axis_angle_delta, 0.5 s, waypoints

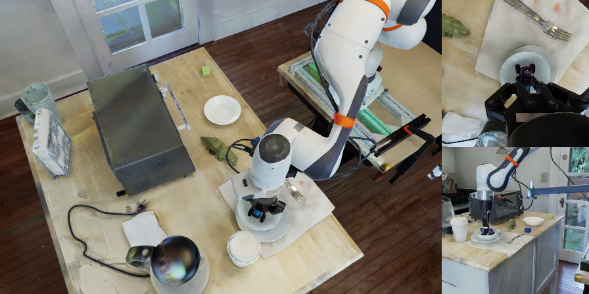R 586 216 53, 0 1 -100, -46 89 1, 34. Camera 898 475 1015, -29 -45 -85, -84 54 1

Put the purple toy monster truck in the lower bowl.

position: 0.0 -0.1 0.0; rotation: -0.93 0.29 -0.24 0.6; gripper: 0.0
